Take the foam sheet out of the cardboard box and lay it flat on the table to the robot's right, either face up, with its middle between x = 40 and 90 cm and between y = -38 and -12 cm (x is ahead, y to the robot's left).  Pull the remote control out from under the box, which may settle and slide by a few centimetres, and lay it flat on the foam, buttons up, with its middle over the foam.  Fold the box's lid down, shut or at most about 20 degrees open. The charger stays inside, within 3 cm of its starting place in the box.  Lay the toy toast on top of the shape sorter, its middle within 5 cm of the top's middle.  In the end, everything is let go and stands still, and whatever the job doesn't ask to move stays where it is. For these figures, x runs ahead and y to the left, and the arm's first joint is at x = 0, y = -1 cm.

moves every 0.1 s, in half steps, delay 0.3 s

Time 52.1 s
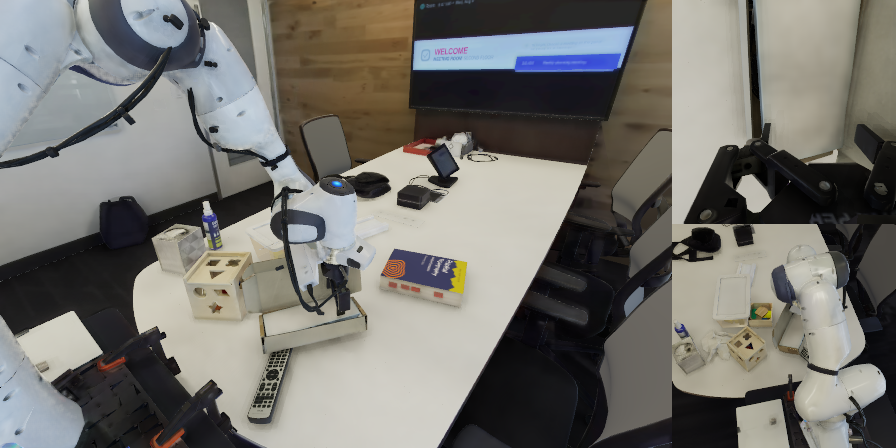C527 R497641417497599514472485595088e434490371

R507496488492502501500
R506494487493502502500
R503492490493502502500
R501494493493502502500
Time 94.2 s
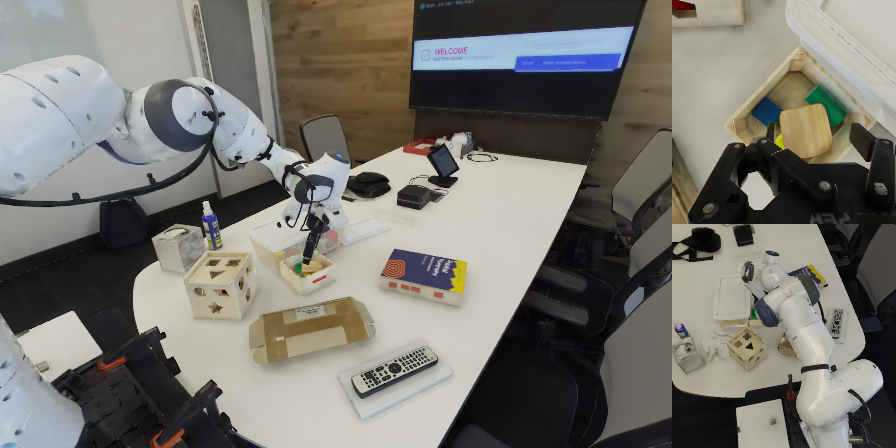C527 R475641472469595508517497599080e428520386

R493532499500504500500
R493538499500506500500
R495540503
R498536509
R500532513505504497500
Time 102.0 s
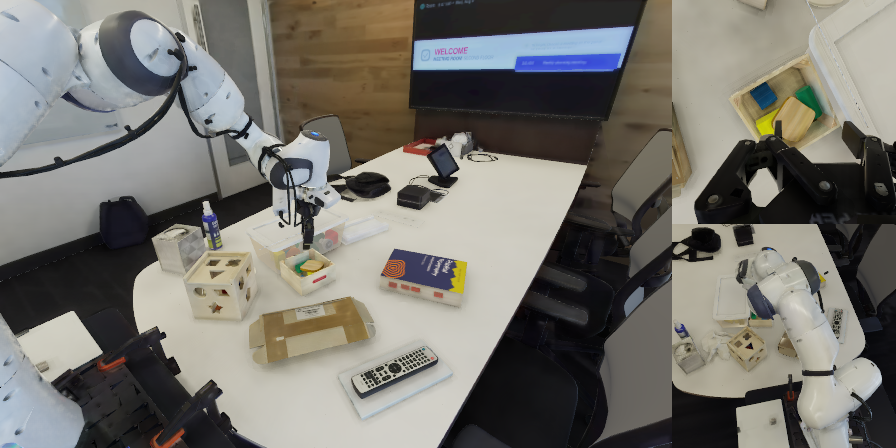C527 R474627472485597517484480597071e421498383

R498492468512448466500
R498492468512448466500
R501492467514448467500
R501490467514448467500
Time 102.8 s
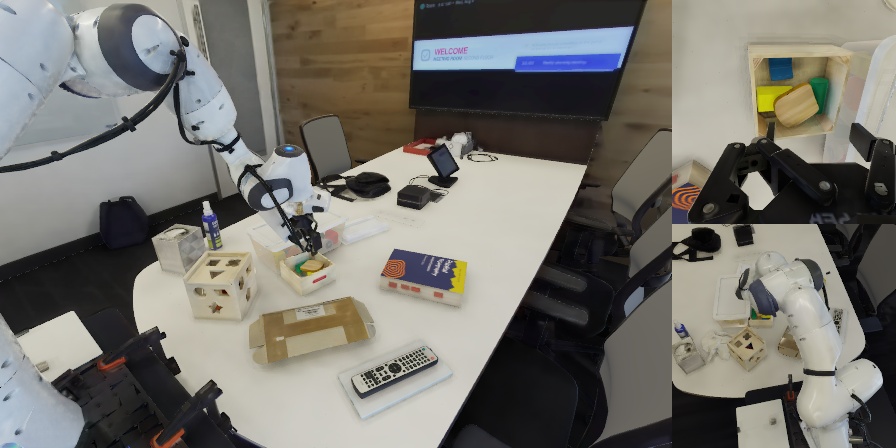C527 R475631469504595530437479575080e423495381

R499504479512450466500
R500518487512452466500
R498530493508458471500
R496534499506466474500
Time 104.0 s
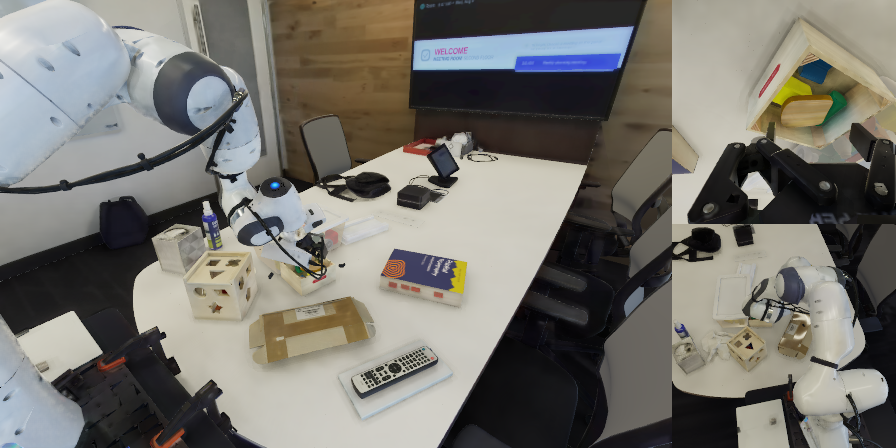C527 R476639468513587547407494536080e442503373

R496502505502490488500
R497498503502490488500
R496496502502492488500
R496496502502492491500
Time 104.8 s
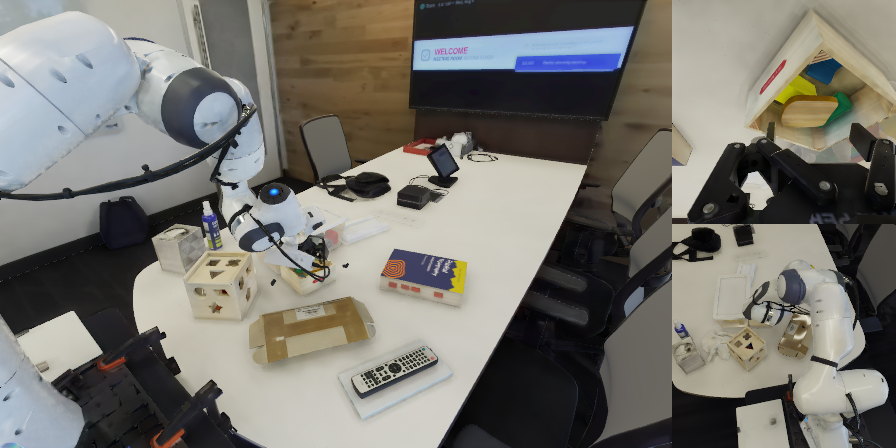C527 R477641470515586550405498531080e443507373

R497498495
R498498496
R498498496
R500496497
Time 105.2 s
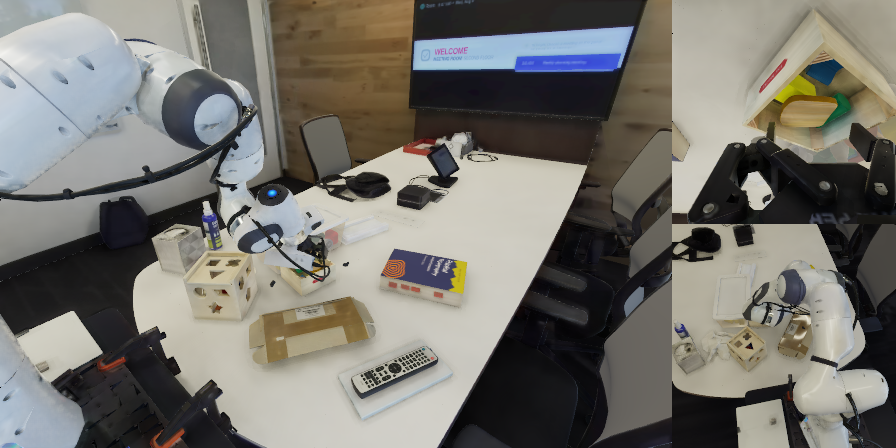C527 R476642470515585550404500529080e443507373

R500496497
R500496500
R500496500
R504512508502500501500
R506526515503500500500
R507532516
R511542522
R514544527
R516544528
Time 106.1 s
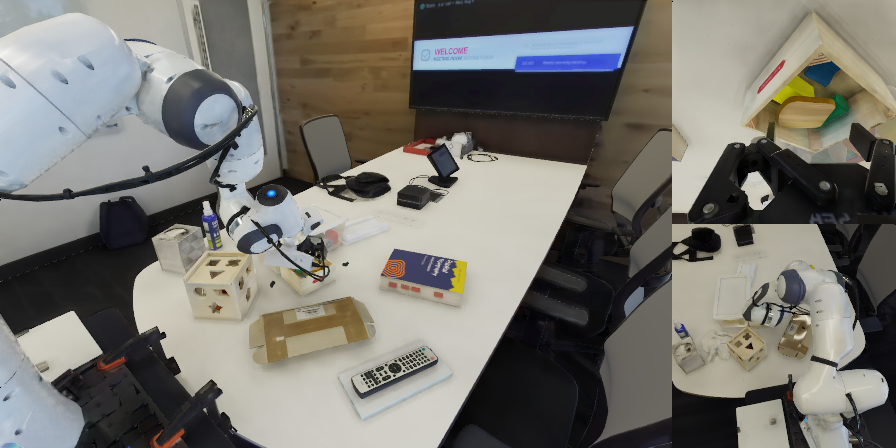C527 R475642470515585550404500528080e443508374

R514538527
R514536524
R514534524
R515534523
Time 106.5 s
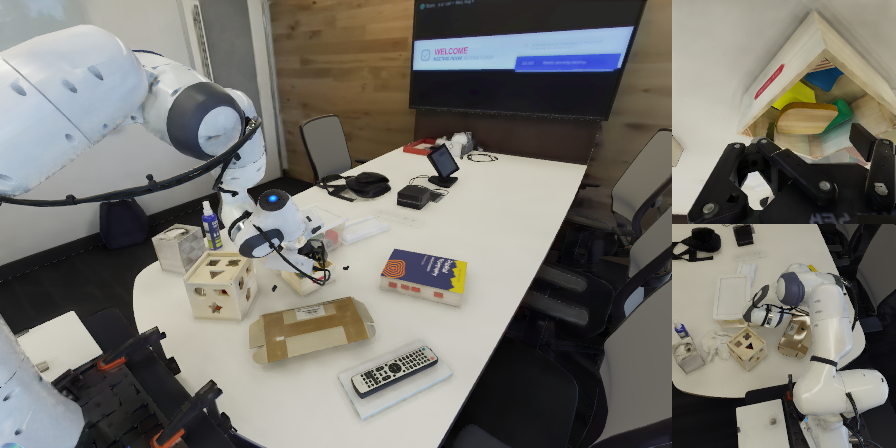C527 R476646471515585550404500528080e444511374

R514534521
R512532520
R512528517
R510524516
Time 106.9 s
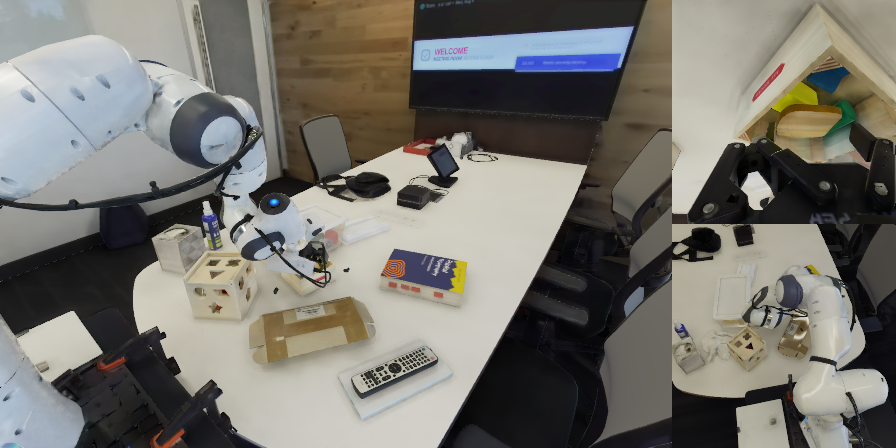C527 R476648473515585551404500528080e443514375

R510522513
R510520510
R508520509
R507520508
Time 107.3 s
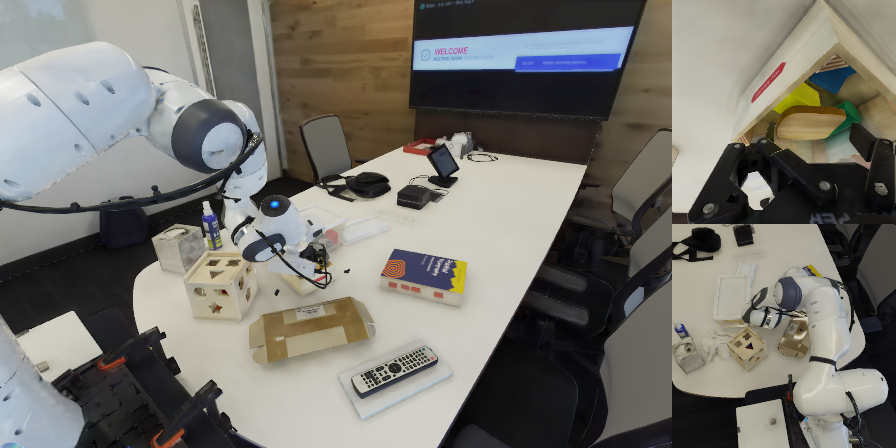C527 R477649474516584551404501528080e443516376

R507518508500502503460
R505514507502502501460
R502508504502502501460
R502504501500502500460
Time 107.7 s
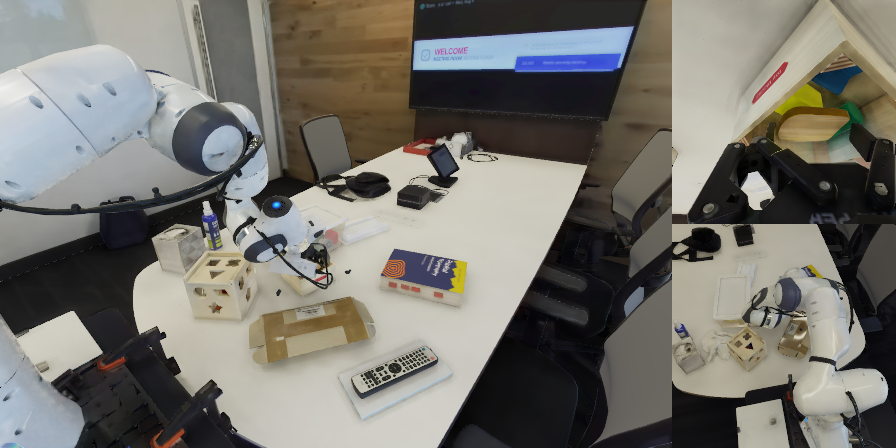C527 R477650474515585551404501528078e443518376

R498504499500502500460
R498504496500500500460
R498504496
R498504496
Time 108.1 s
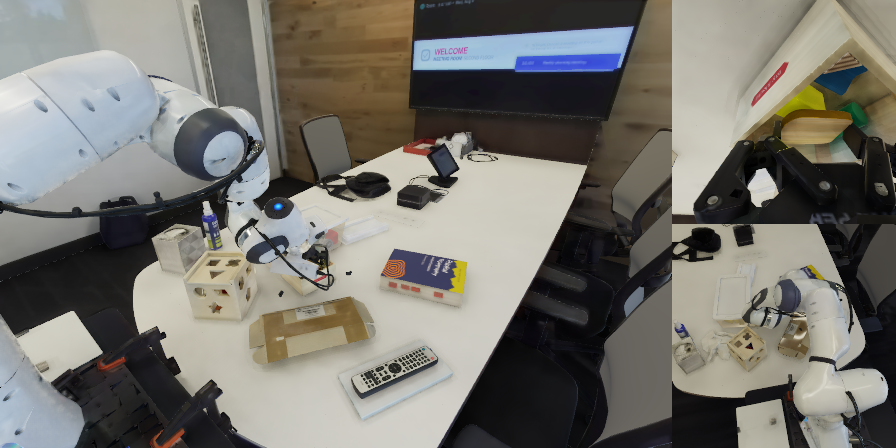C527 R478651476516584551404500529069e443519377

R498504496
R498504496
R498504496
R498504496
R498504496
R498504496
R498504496
R498504496
R498504496
R498504496
R498504496
R498504496
R498504496
R498504496
R498504496
R498486490
R499468486
R498446480
R497424475
R500388472
R498360470
R494330467
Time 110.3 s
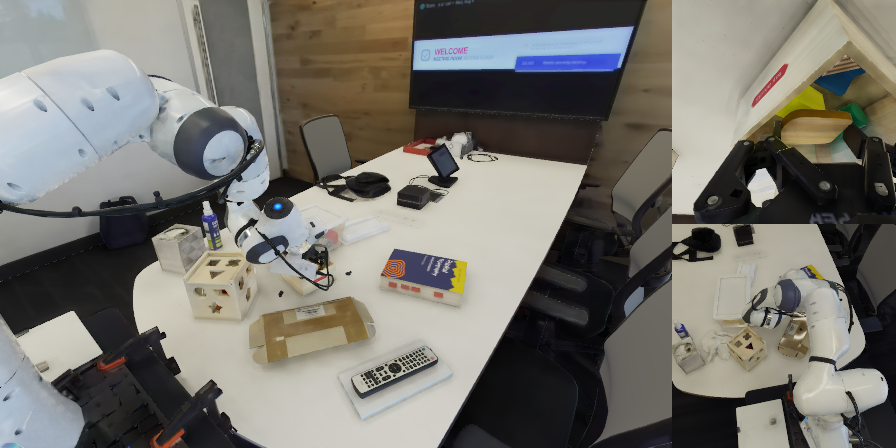C527 R478651475516584551404500529068e443518376

R488360467
R483352458
R457358445496500505490
R435350434496500505490
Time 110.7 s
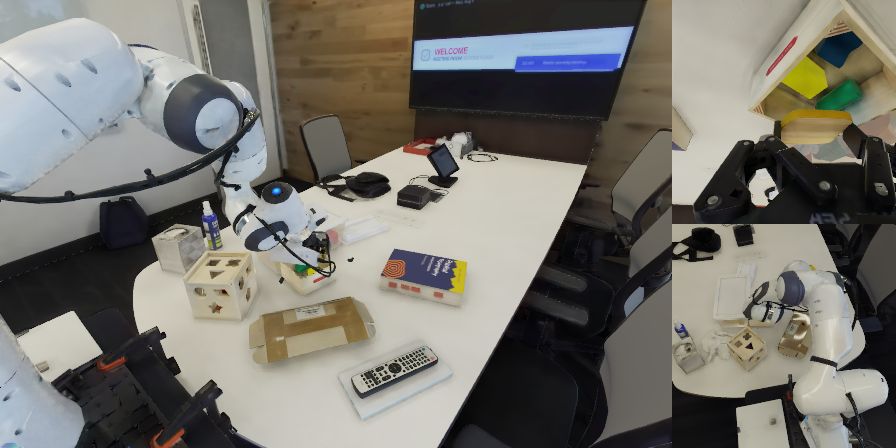C527 R480637474517583552404501529068e443507373

R438380440496500505490
R425408437496500505490
R418436433496502505490
R408450433
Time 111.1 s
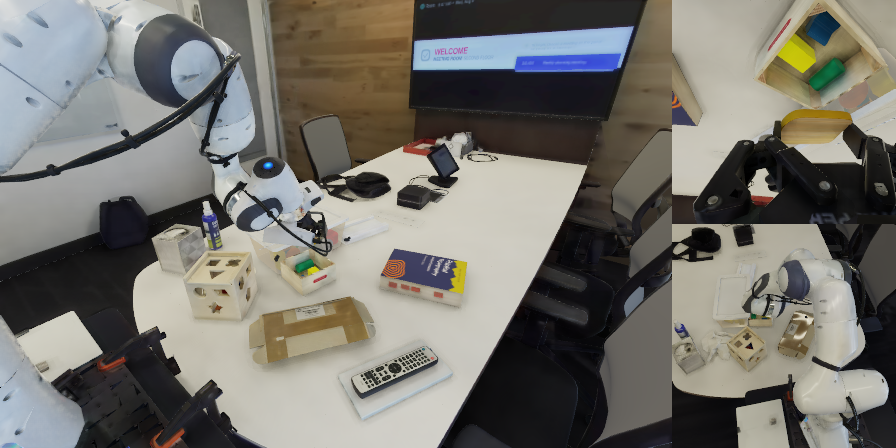C527 R477621470517583553404501529068e440493369

R429456445
R428456446
R426456448
R416458445
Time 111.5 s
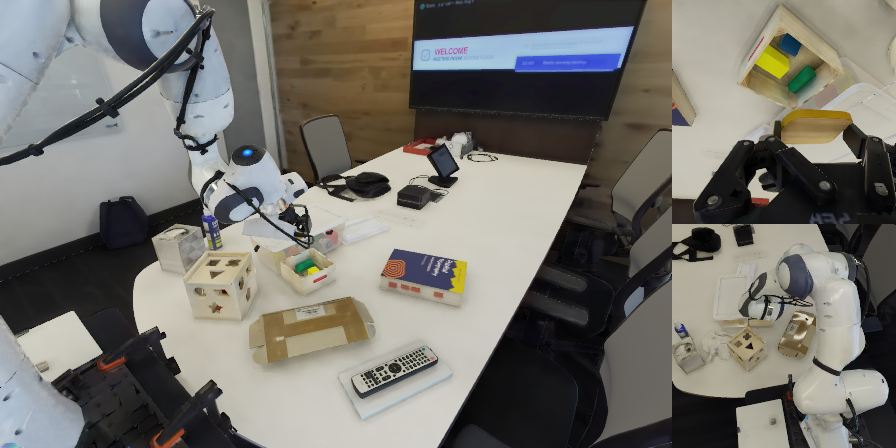C527 R466616464515584552404499528068e436483365

R431458455
R430458453
R427458451
R416458448
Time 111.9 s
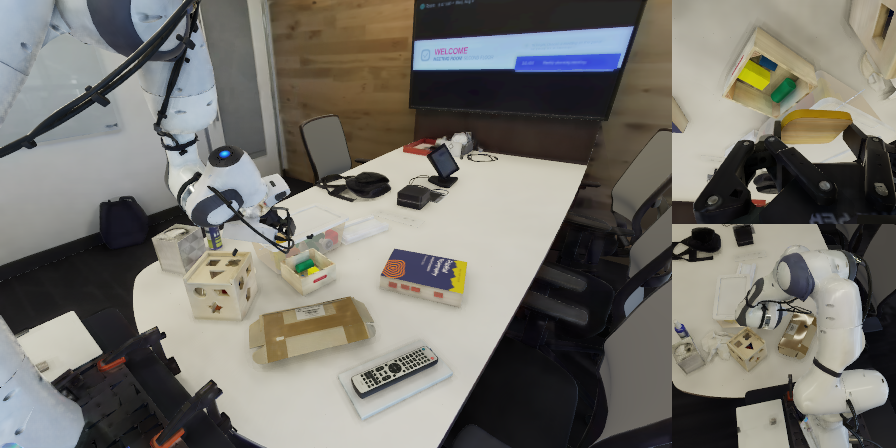C527 R455615459514585551404498529068e433479364

R434460454
R433460453
R431460452
R422460447
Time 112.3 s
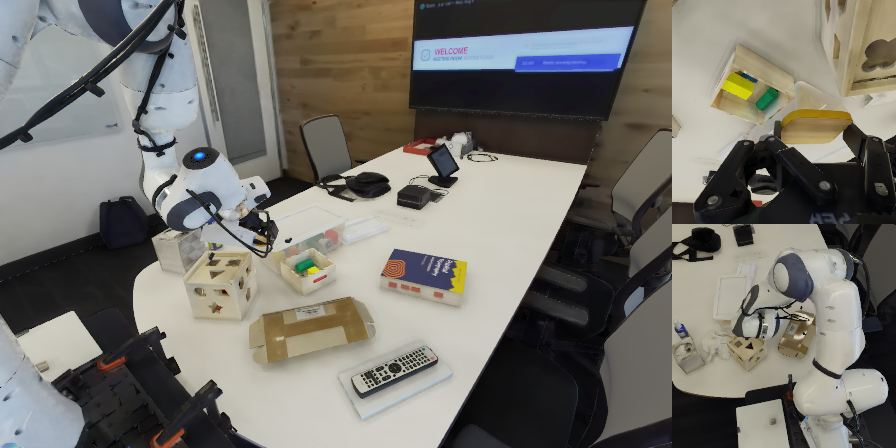C527 R443614455514585551404498529068e429477365

R438460455
R436464456e436456487
R435466453e434458490
R431470449
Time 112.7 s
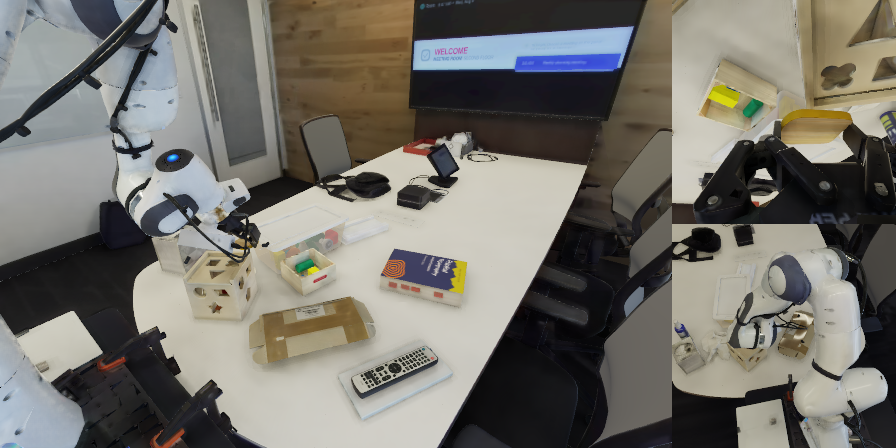C527 R432614450513585551404498529068e425475365

R449470458501502493490
R467484465502502494490
R480492474502500494490
R490500477
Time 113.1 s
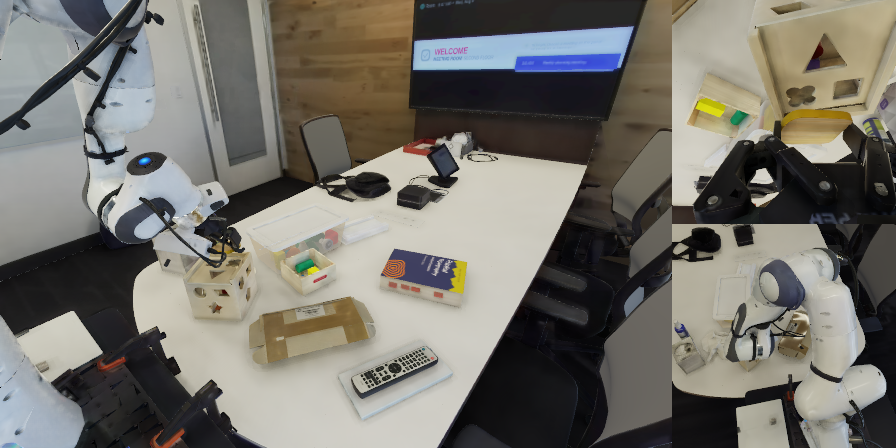C527 R421614445513585551404498529068e417473368

R489498478
R490492484
R493494489504504498490
R499498492506504499490
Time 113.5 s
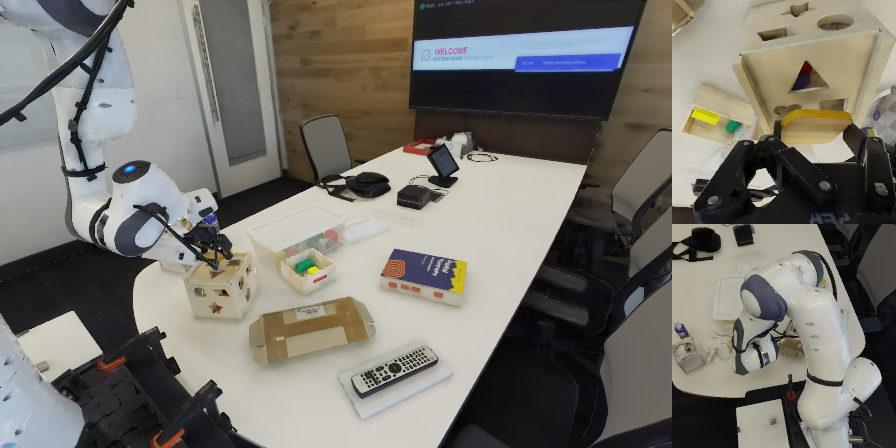C527 R416618442514586550404500528068e405473371

R502500494500504500490
R504496495
R503492500e480496496
R502486501e482494493
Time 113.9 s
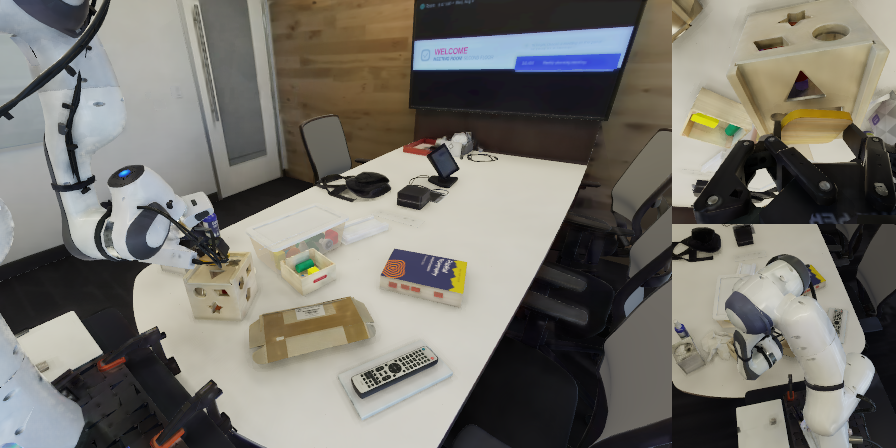C527 R415619441515586549404501529068e395474373

R502484504
R499484504
R499484504
R500484503
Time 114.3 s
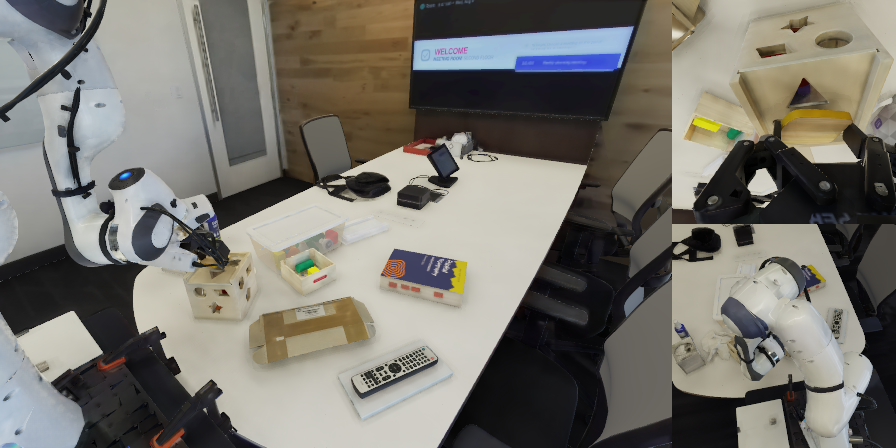C527 R415621440516586548404501529068e393475374

R500484503
R500486500
R498488499
R498492496
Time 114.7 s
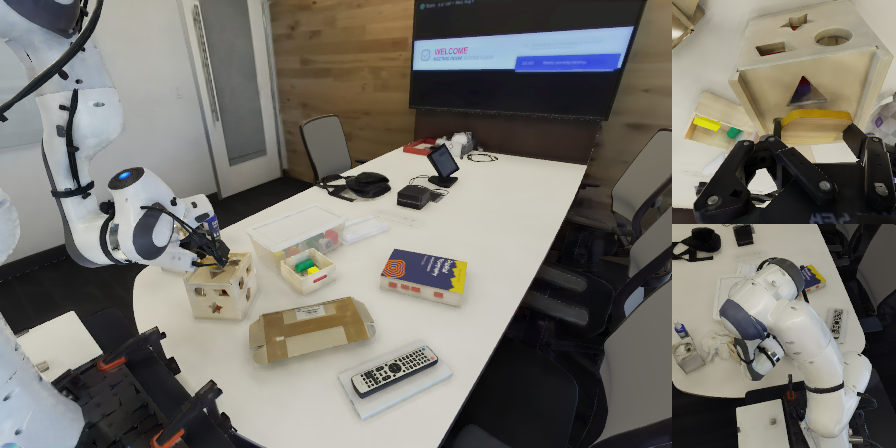C527 R415620441516586549405501530068e392475374

R498496493
R498498493
R498500493
R499500494
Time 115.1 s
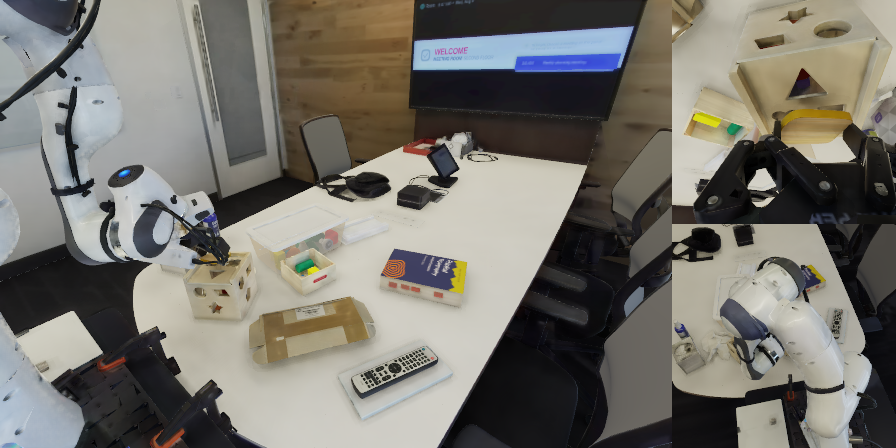C527 R415619442516585550405500530068e392474374

hold
hold
hold
hold
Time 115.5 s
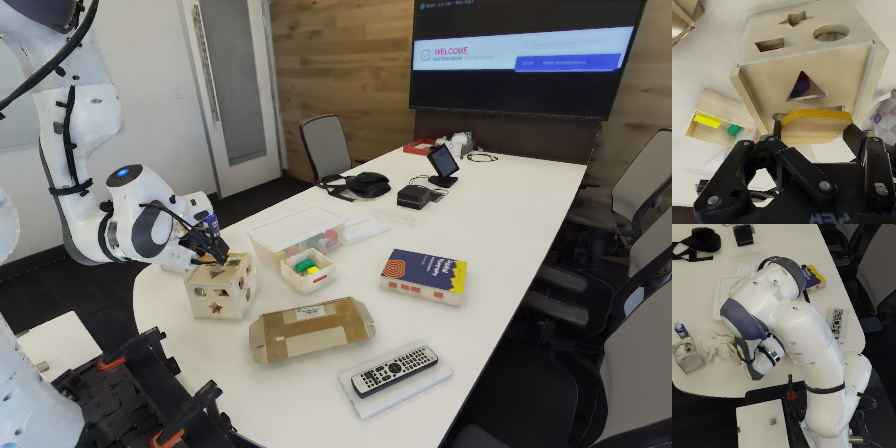C527 R415619441516586549405500530068e392474373

Re502502501
Re500500500
Re500500500
Re500500500
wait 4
R500510500494496501490
R502520501489492504490
R503530503486490504490
R509534508486490504490
R510530510491494505490
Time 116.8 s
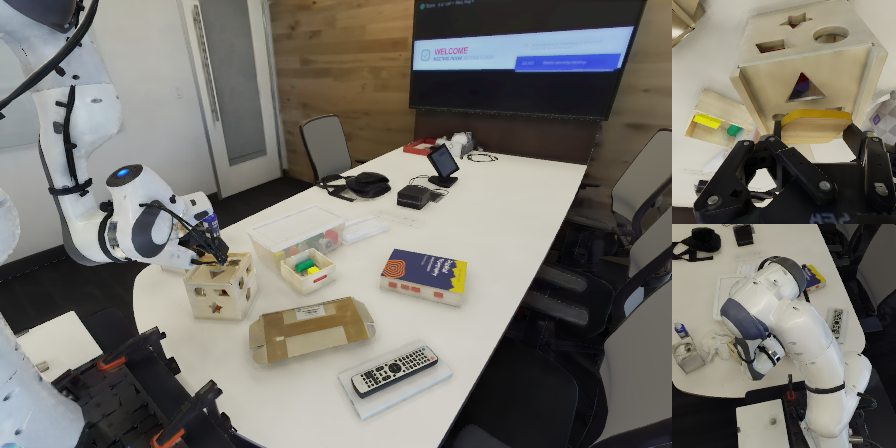C527 R415619440515586549404501529068e392473373

R504528511495498503490
R500524510
R495524509
R494524508
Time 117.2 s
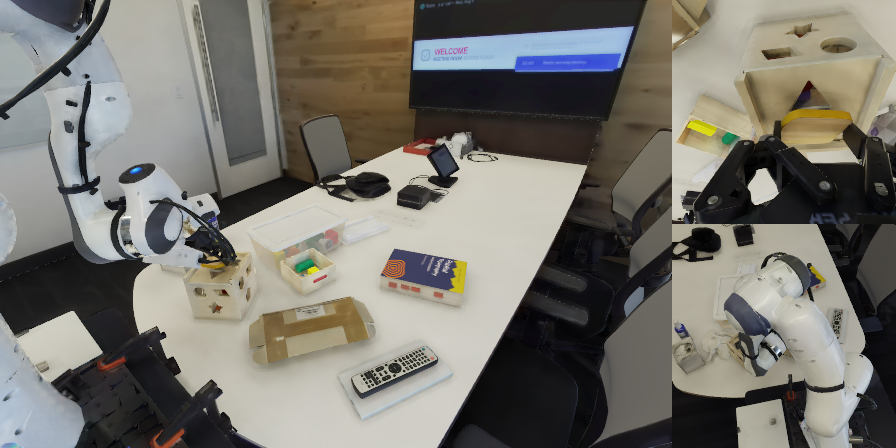C527 R416622440512589544403501524068e395473373

R495522509
R495520509499500502514
R497520510499500502511
R499518507499500502511
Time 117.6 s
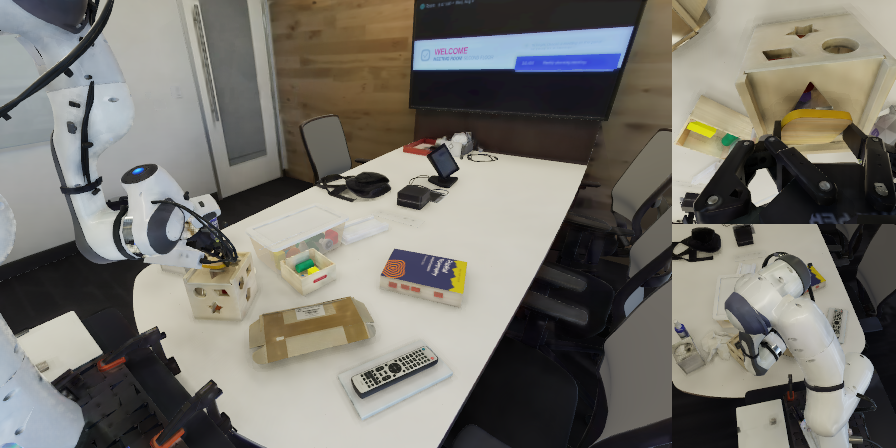C527 R416622440512589544403501524068e396474373

R502514504499500502505
R503508503
hold
hold
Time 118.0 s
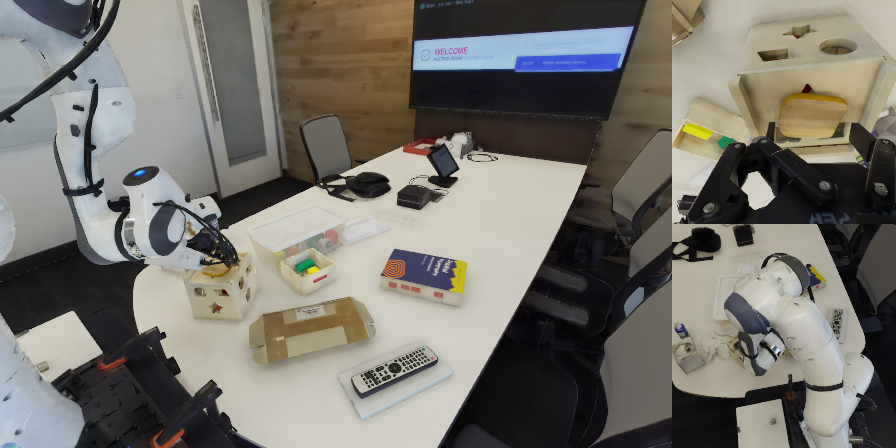C527 R415624441511589543403500524079e396475374

R498496499
R500496497
R500496497
R500496497
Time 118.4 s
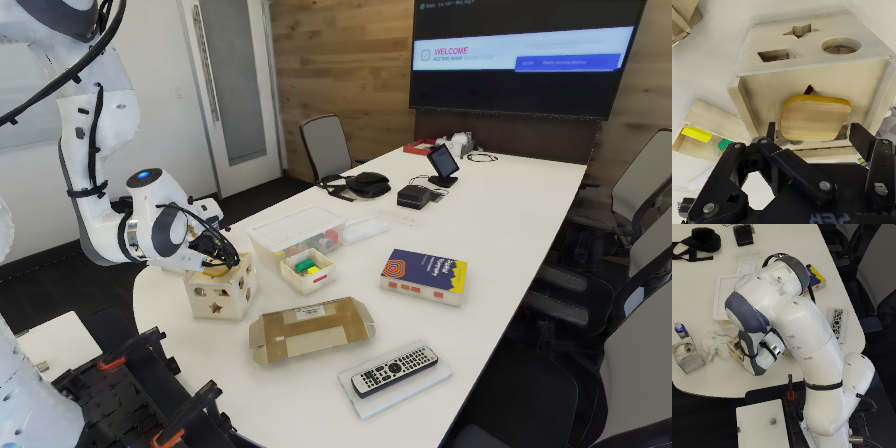C527 R416625441511590543403500524079e397476375

R500470497
R500446497
R500408497487500503500
R499376492478500505500
R499356486471500507500
R500346484467502509500
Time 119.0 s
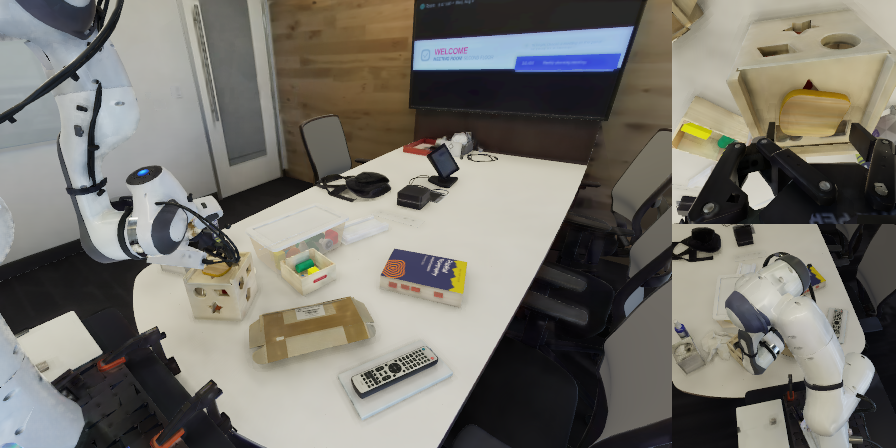C527 R416623442510590543403500524079e397474373

R500370482471502507508
R501400483477500507508
R499444486486500504506
R493478489492500504500
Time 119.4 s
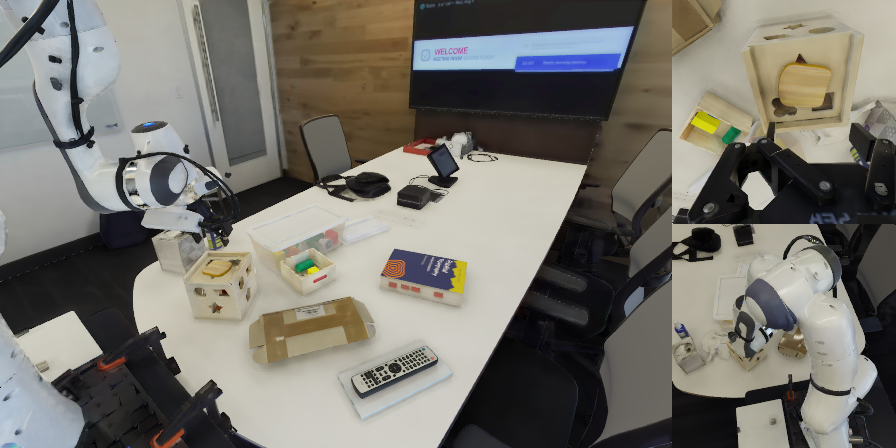C527 R415606442507596528403500524080e400460357

R493498492
R494504495
R496504499
R496502499
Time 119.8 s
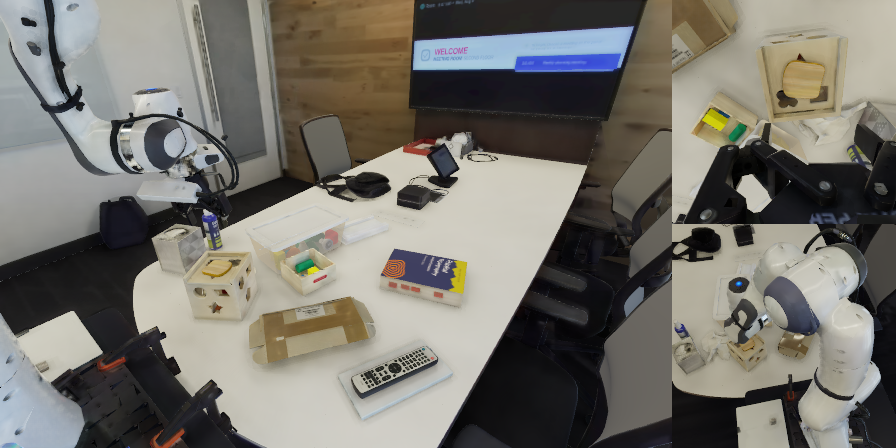C527 R416596441506598521403501523088e401454346

R497502500
hold
hold
hold
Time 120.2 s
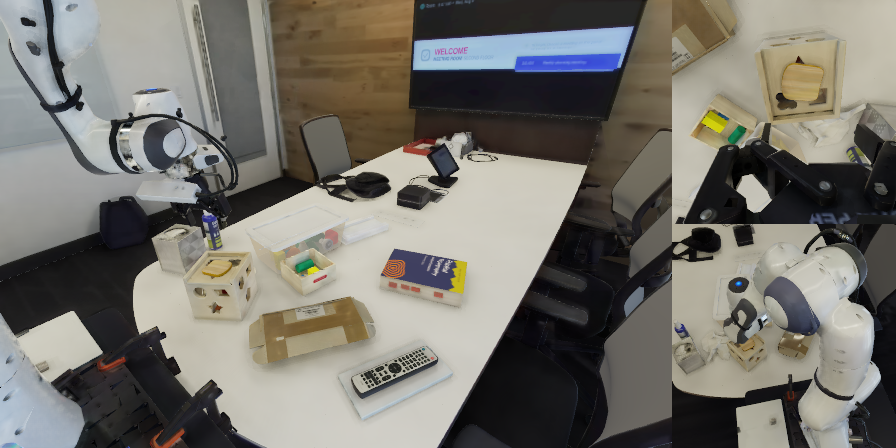C527 R416596440505598520403500523088e401454346

hold
hold
hold
hold
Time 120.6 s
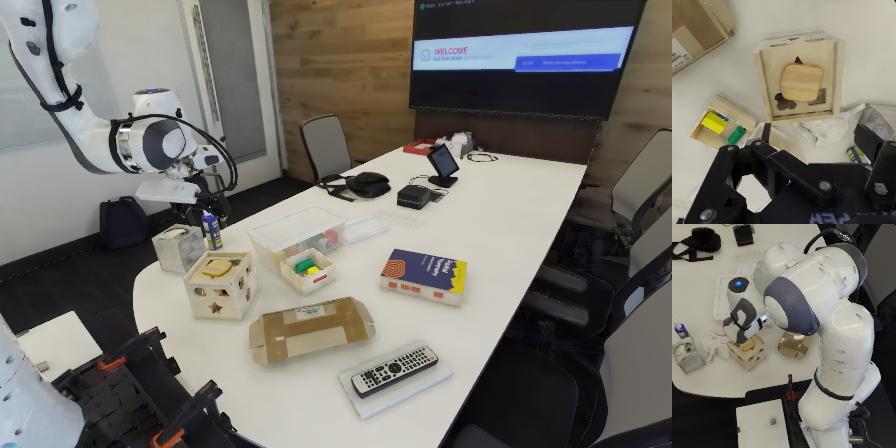C527 R416596440505598520403500524088e401454346

hold
hold
hold
hold
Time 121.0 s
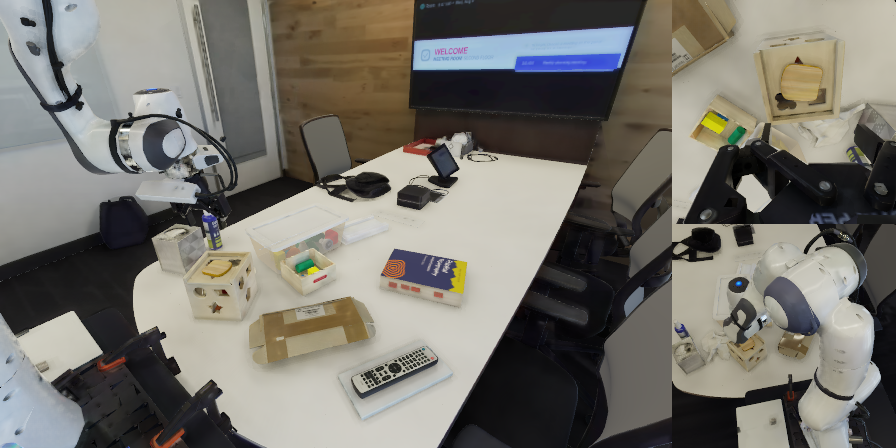C527 R416596440505598520403500524088e401454346

hold
hold
hold
hold
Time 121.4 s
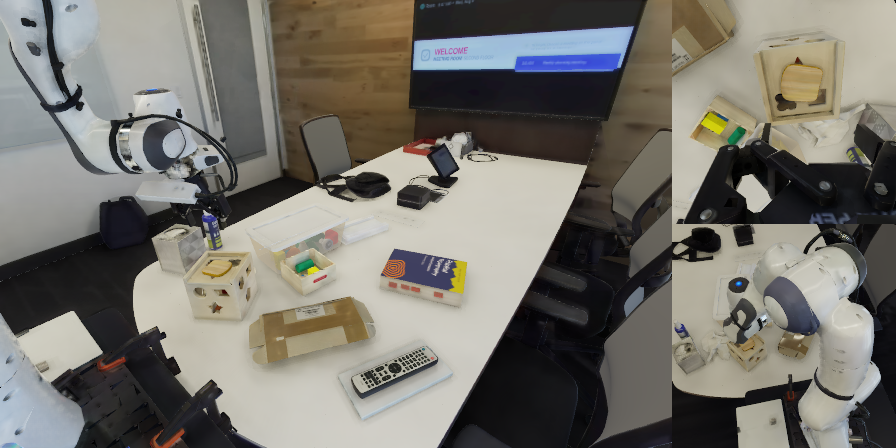C527 R416596440505598520403500524088e401454346

done
